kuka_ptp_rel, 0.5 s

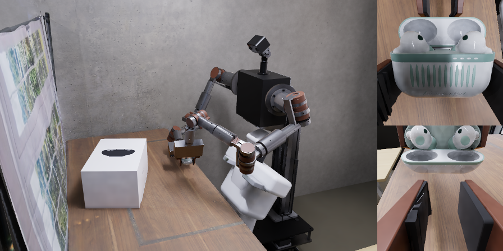R joints -63 90 67 -70 75 52 -69, 482 104 102, 15 94 -30, 99 -16 0, 21. L joints 19 65 -25 -83 -84 84 34, 492 173 127, -6 -38 -92, -99 17 0, 61. Camera 1037 1672 915, -33 -88 -34, -94 35 0

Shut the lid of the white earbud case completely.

R: PTP_REL {A1 0.45, A2 1.45, A3 0.15, A4 1.66, A5 0.07, A6 -0.76, A7 -1.32}
R: GRIP(20.3)
L: PTP_REL {A1 0.05, A2 0.04, A3 -0.12, A4 0.01, A5 0.07, A6 0.06, A7 0.01}
L: GRIP(50.0)
